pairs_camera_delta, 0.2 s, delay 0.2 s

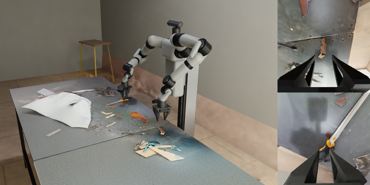R -115 34 2207, -3 94 34, -94 -14 30, 29. L 144 171 1727, 0 94 34, 94 -12 33, 48. Camera 829, 0 -94 -34

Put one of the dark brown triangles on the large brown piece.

R: position x=+17 y=+8 z=+3 rotation rx=-0.2 ry=+3.7 rz=-0.3 grip=+1 | L: position x=+0 y=+0 z=+0 grip=-1
